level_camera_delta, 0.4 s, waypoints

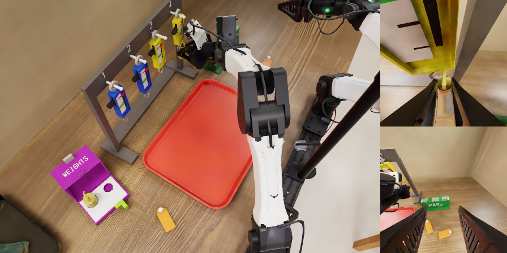R 285 517 740, -74 34 58, 61 -1 79, 57. L -25 659 684, -80 41 45, 49 -2 87, 24. Camera 794, 0 86 51, 100 0 0

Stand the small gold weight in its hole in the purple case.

R500500500500500500501 L524518499498500500496
